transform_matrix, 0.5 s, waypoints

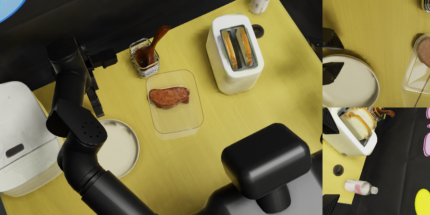R 373 -435 266, 74 34 -58, 41 -91 -1, 108. L 485 235 73, -41 3 -91, -91 8 41, 26. Camera 27 241 1360, 28 -14 -95, -45 -89 0
right matrix: 0.535 0.411 0.738 0.373 0.236 -0.912 0.336 -0.435 0.811 -0.006 -0.585 0.266; gripper: 0.108
left matrix: -0.087 -0.910 -0.405 0.485 -0.996 0.082 0.029 0.235 0.007 0.406 -0.914 0.073; gripper: 0.026

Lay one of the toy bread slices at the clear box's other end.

right gripper: 0.103
left matrix: -0.087 -0.903 -0.421 0.483 -0.996 0.076 0.041 0.252 -0.005 0.423 -0.906 0.066
